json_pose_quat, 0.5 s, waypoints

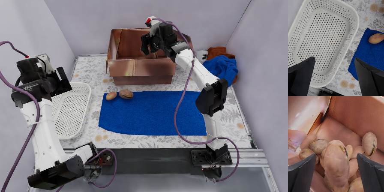R 541 19 284, 72 60 -36, 64 -77 -1, 67. L 249 411 303, 68 29 -68, 39 -92 0, 69. Camera -126 23 852, 51 2 -86, 0 -100 -2
{"right": {"position": [0.541, 0.019, 0.284], "rotation": [0.195, -0.776, -0.279, -0.531], "gripper": 0.067}, "left": {"position": [0.249, 0.411, 0.303], "rotation": [0.079, -0.898, -0.182, -0.393], "gripper": 0.069}}

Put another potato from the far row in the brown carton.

{"right": {"position": [0.551, 0.009, 0.293], "rotation": [0.188, -0.769, -0.271, -0.548], "gripper": 0.069}, "left": {"rotation": [0.079, -0.898, -0.181, -0.392]}}
